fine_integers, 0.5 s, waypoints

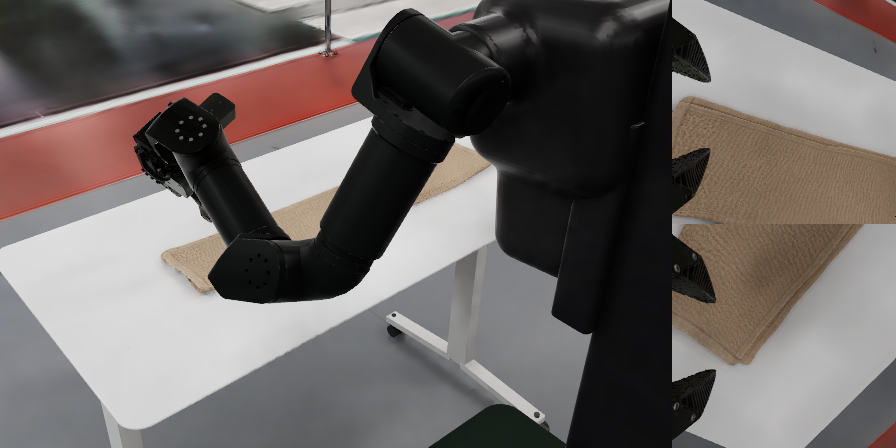R 530 -426 83, 44 -7 -90, 58 -74 34, 69. L 544 259 118, 42 -35 -84, -90 -27 -34, 69. Camera -517 799 807, 66 -54 -53, -64 -77 0
52972,-42555,8293,26785,10018,5776,6936,54423,25911,11793,23368,-18947,8861,6882

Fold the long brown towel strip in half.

55957,-37620,7418,25490,15018,3852,4964,56820,22331,9647,23145,-20623,5526,4888
